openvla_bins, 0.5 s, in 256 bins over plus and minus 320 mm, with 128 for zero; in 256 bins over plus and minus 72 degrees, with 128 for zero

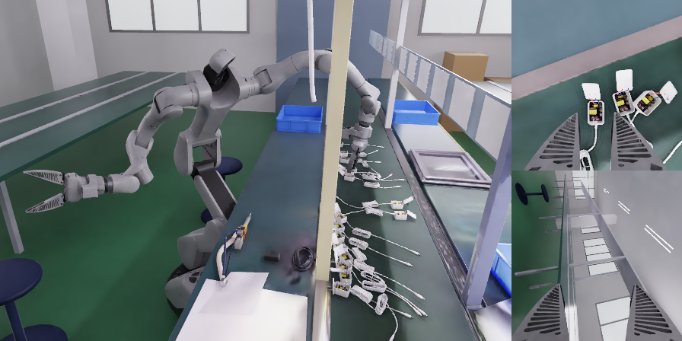R -754 71 1264, -78 7 -62, 6 -98 -18, 119. L 494 -12 1972, -14 88 46, 52 -33 79, 57. Base. Head 32 44. Camera 822, 0 -92 -39

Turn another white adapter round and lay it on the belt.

128 128 128 128 128 128 253 129 134 129 128 127 127 123 128 128 128 128 128
